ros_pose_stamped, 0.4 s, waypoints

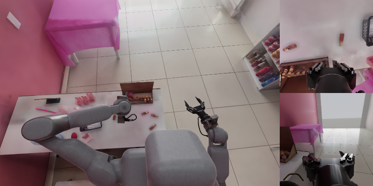R 414 -321 127, 92 27 -29, 27 -96 -2, 88. L 392 172 102, 34 11 -93, 6 99 14, 21. Camera 52 53 1045, 43 -1 -90, -5 -100 -1
right_pose: {position: {x: 0.4145, y: -0.3213, z: 0.1274}, orientation: {x: -0.795, y: -0.104, z: -0.590, w: 0.090}}
right_gripper: {position: 0.0878}
left_pose: {position: {x: 0.3924, y: 0.1722, z: 0.1017}, orientation: {x: 0.041, y: 0.982, z: 0.062, w: 0.171}}
left_gripper: {position: 0.0212}

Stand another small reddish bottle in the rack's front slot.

left_pose: {position: {x: 0.3780, y: 0.2265, z: 0.0497}, orientation: {x: 0.032, y: 0.986, z: 0.153, w: -0.056}}
left_gripper: {position: 0.0211}
